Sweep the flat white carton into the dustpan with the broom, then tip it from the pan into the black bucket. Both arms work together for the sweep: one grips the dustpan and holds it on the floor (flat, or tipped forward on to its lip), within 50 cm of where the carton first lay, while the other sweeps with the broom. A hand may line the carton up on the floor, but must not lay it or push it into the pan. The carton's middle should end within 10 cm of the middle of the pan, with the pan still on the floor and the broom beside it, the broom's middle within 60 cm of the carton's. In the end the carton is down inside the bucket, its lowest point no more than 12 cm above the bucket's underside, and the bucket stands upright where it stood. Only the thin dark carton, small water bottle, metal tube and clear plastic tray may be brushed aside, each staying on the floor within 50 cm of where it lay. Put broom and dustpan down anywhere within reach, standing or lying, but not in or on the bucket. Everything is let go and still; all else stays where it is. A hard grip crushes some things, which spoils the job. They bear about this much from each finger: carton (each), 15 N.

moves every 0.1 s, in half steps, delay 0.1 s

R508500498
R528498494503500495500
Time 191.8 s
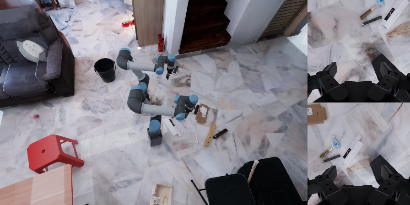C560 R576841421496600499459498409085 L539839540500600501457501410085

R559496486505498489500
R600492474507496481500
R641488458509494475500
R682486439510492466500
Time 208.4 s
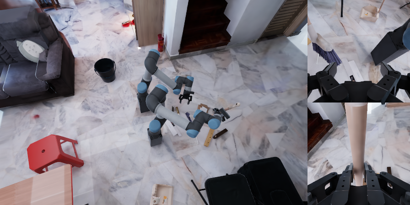C560 R638793408551558564562527426018 L580867465483570431404474497085

R304534669506468506490
R346530629504476505490
R348534621505476503490
R369532604505480503490
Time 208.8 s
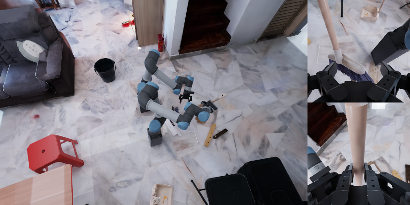C560 R616796427541558570570530435018 L580867465483570431404474497085

R392528583505484503490
R424522558503488502490
R453514536503492502490
R473510520
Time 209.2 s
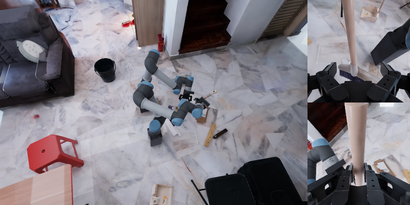C560 R603799437535557574574531440018 L580867465483570431404474497085

R485506512
R491504506
R495504504
R496504502
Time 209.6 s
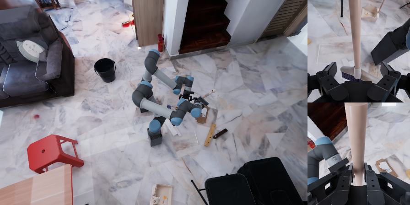C560 R601799439534557575575532442018 L580867465483570431404474497085

hold
hold
hold
hold
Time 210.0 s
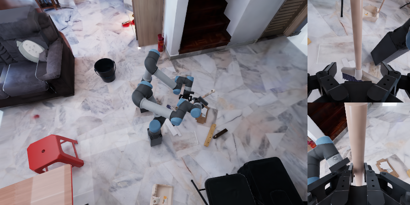C560 R601800439534557575575532442018 L580867465483570431404474497085

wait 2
L498504496
L497508493
L497514486
L494520480498498499500
L493526474
L493530470
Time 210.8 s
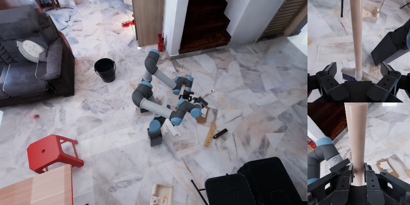C560 R601800439534557575575532442018 L580868464484570431403474497085

L493532467500496500500
L493534467
L491534466
L491536466
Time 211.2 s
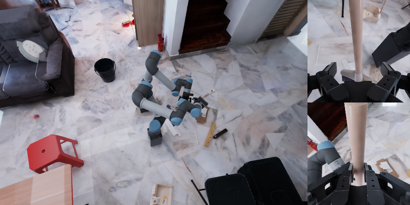C560 R601800439534557575575532442018 L579872461485570430403474495085

L491536466
L492536464
L493534467
L493534467
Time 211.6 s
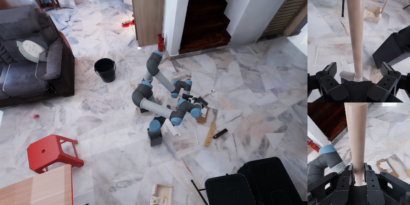C560 R601800439534557575575532442018 L579876457485570430403474495085

L494528472500500500460
L495522478500500500460
L495516485500500500460
L497510491
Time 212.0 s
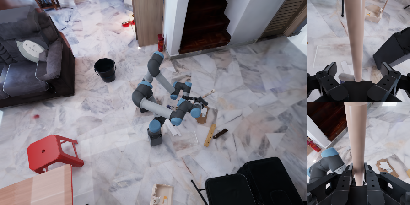C560 R601800439534557575575532442018 L578879454485570430403475495080

L499508494500500500460
L498506496499500502460
L499506497499500502460
L499504497499500502460
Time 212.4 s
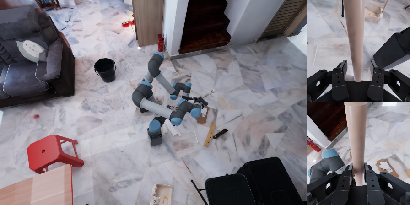C560 R601800439534557575575532442018 L578879453486570430403475494042

L499502497500502500461
L499500497500502500473
L499500497500500500482
L500500500500500500482
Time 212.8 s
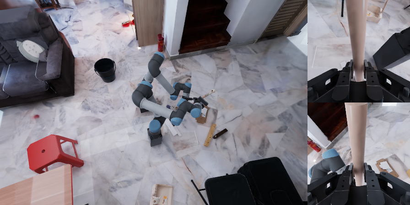C560 R601800439534557575575532442018 L578880453485570430404474495018

R500498500500500500540 L500500500500500500482
R500498500500500500540
R500498500500500500540
R500498500500500500540
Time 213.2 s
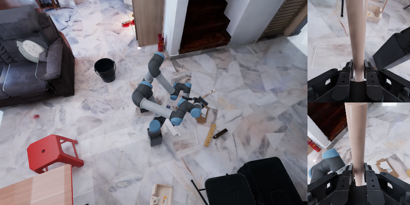C560 R601800439534557575575532442022 L578880453485570430404474495018

R499498497500500500540
R498498496500500500540
R495494490500500500533
R493490486500500500527
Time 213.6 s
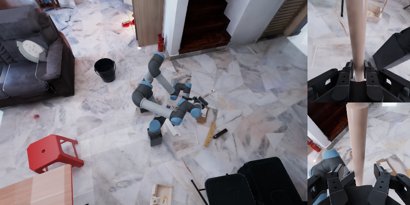C560 R601799439534557575575532442061 L578880453485570430404474495018

R490484479500500500521
R489482476500500500510
R488484478
R488484478
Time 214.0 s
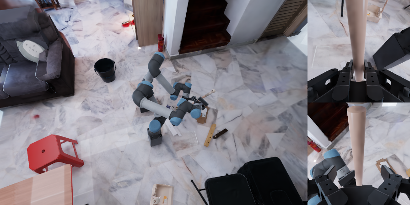C560 R600798437534557575575533442085 L578880453485570430404474495018

R488486478
R489488481
R490490482
R491488485
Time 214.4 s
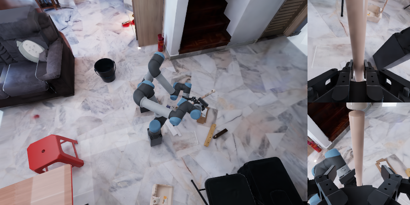C560 R599796434534557575574533442085 L578880453485570430404474495018

R493488488
R494488491
R494488491
R495490492
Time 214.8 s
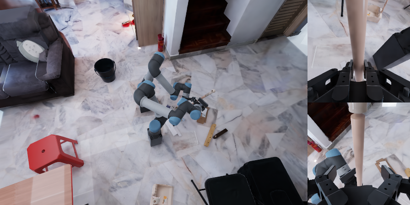C560 R598794433534557575575532442085 L578880453485570430404474495018

R497490493
R498492496
R499492497
R498492499
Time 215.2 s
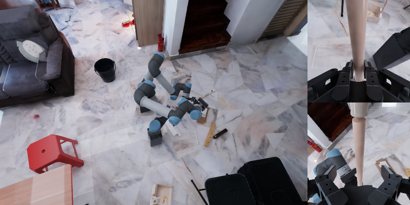C560 R597792432534557575575532442085 L578880453485570430404474495018

R498492499
R498494499
R498494499
R498494499
